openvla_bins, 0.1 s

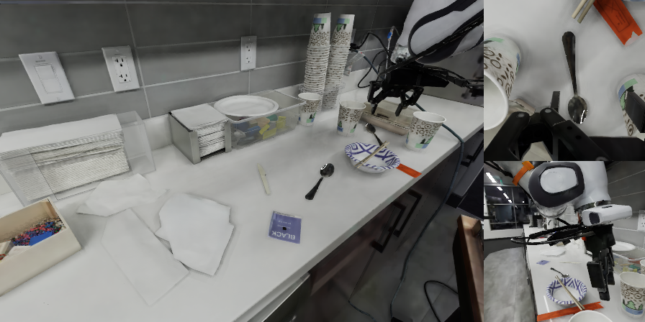R 474 -161 775, 6 70 71, -97 -13 22, 70. Camera 405, 0 -84 -55

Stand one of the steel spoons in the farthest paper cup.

129 130 128 129 128 127 201
